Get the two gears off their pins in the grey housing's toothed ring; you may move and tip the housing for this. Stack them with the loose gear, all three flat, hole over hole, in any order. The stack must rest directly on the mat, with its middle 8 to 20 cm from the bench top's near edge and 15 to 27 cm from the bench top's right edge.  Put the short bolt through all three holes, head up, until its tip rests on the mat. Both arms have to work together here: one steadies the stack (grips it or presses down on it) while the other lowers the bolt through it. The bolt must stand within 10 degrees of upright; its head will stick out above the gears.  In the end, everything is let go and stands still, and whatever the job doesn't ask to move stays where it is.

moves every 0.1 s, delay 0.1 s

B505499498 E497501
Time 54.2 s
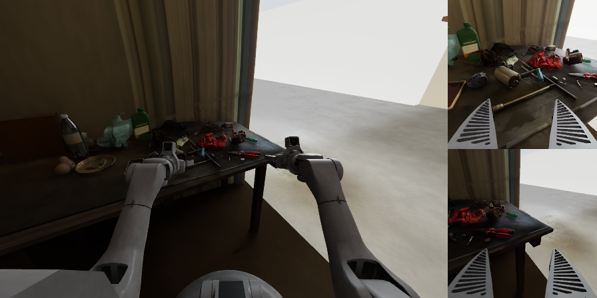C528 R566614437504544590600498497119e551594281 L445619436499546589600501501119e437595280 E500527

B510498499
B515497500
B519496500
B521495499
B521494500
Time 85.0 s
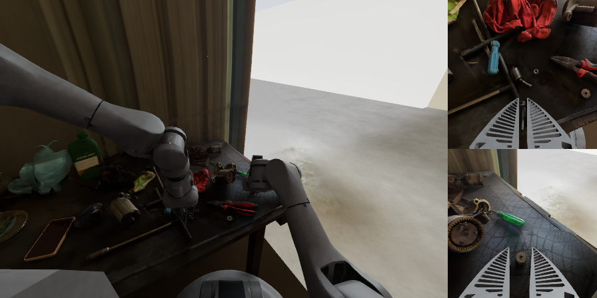C528 R532634415507572569600498491039e543591280 L465629365498596527600500507011e413489312 E500527

R490491478499486500500 L487495489499519500500
R487493474499482500500 L486498487499519499500
R488496470500481500500 L486499486500518499500
R489498468501481499500 L487499486500517499500
R496501477500488498500 L492499490499511499500
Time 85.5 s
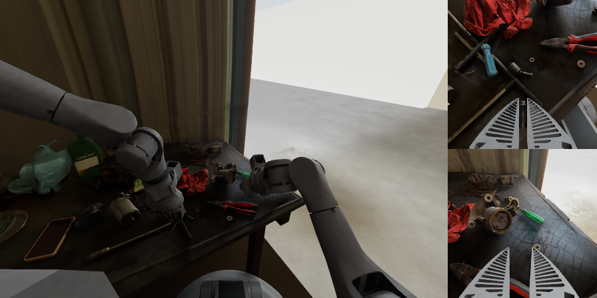C528 R524628403485571569598502519039e557595277 L459627359507597525596500474011e405485304 E500527

R495503477501490498500 L492500492500509499500
R488503471502487499500e546502486 L490502492501512499500
R486503470502487500500e550499486 L491502490500512499500
R492503472502488499500 L492502490500511499500
R488502470503487500500 L492503490500512499500
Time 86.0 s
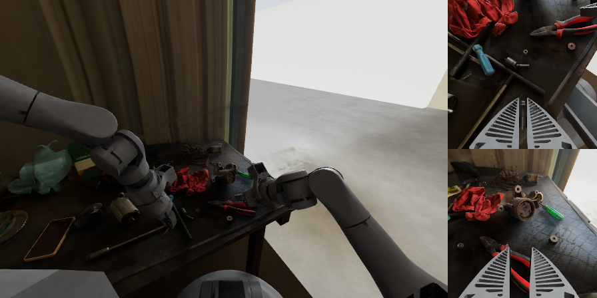C528 R517629390471569566591500541039e578596272 L455628355514596523589499454011e399485297 E500527

R486503468502487500500 L492503490500512499500e481513484
R487505469502488500500e544487485 L491505490501513499500e478518482
R486506469503487500500e545484486 L491510487501514498500
R492504477503490500500 L494509488500511498500
R497511489502495499500 L495509491501512498500
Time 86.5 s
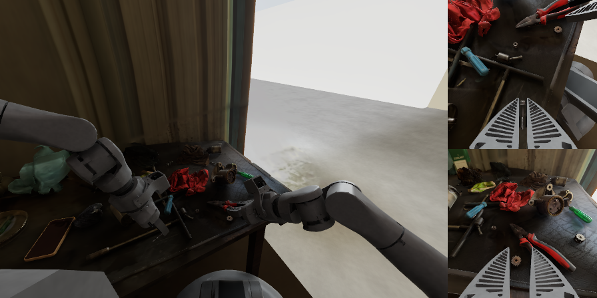C528 R508630374454566560579499561039e597591265 L451630350521595521574498433011e390491289 E500527

R496518495501497500500 L492514490502516498500
R498518498 L493517489501517498500e485521485
R501515500 L496516493502515498500e487521487
R501508500 L496521492500507498500
R501503500 L500520495
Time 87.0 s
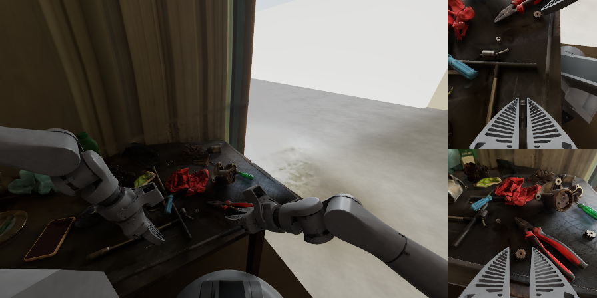C528 R507637372453565559577499563039e600590262 L447637347528594518556500417011e386497284 E500527

L500514498
L499510499
L499505501501501501514
L499502501501501501514
L500501501500501500510
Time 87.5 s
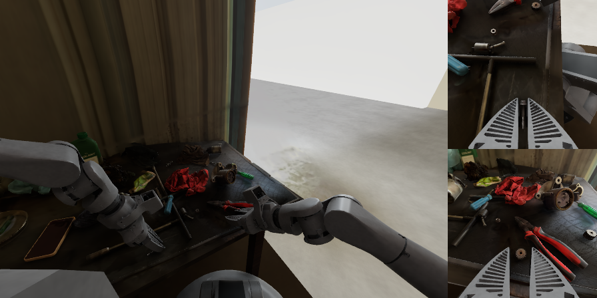C528 R507637372453565559577499563039e600590262 L447642346528594518555499417019e386500286 E500527

hold
Le498503498
Le498504497
L499502497
L499493498496500506500
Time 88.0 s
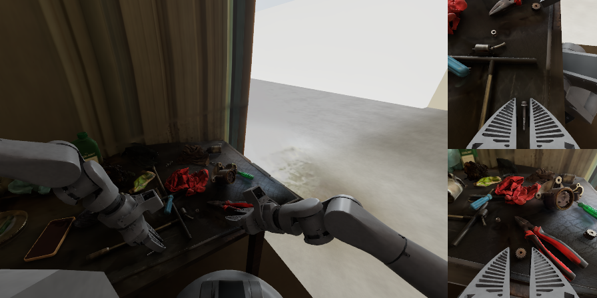C528 R507637372453565559577499563039e600590261 L447642346529594518555499416024e387500287 E500527

L498484498492500512500
L496485497490501516500
L492491495489501518500
L491493495488502518500
L491492496488502518500
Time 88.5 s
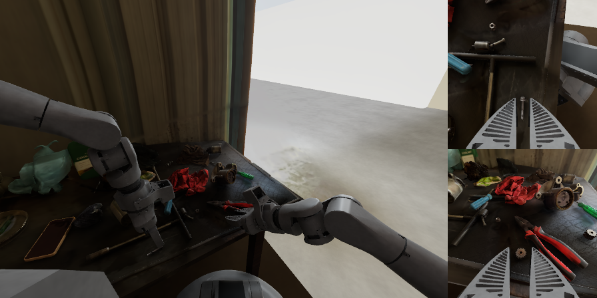C528 R507637372453565559577499563039e600590261 L447635345508600503556498417024e401489302 E500527

L494496498493501511500
L496496499495502510500
L497494497493500510500
L498493499493501511500
L497495497493501510500
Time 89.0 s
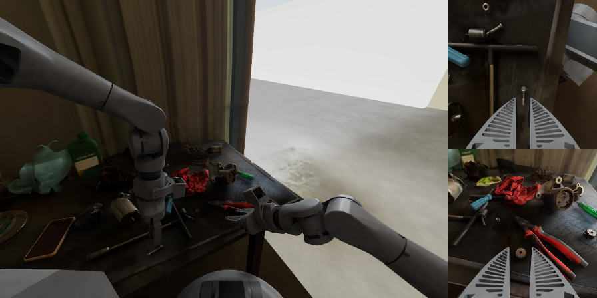C528 R507637372453565559577499563039e600590261 L444632344485598489556499417024e425485315 E500527

L499495497493501509500e549498513
L499494497493500509500e553498511
L501493503496501508500
L501496502498501504500
L501500498
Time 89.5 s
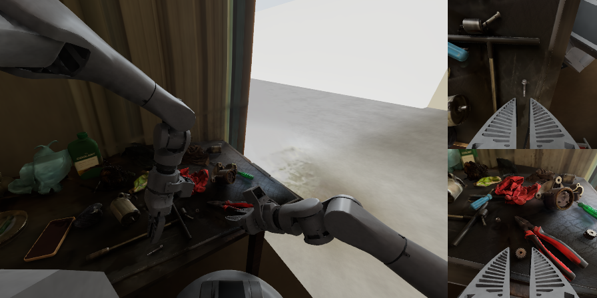C528 R507637372453565559577499563039e600590261 L443629344473594480556499417024e442485320 E500527

L501501498
hold
hold
hold
hold
hold
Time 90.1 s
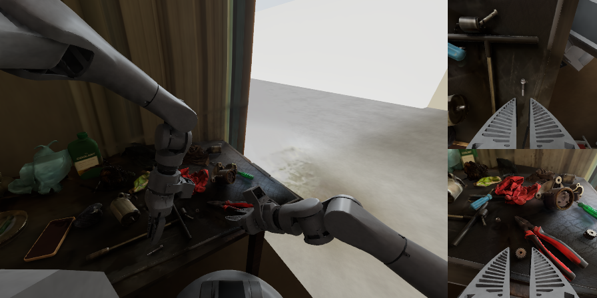C528 R507637372453565559577499563039e600590262 L443629343472594480555498417024e444486321 E500527

hold
R495504506 L505511503
R491508512 L509521506
R490508508499500500500 L511525506e525517508
R494505505 L511524505e526515506
R497506501 L508517503
R498507499 L504512499
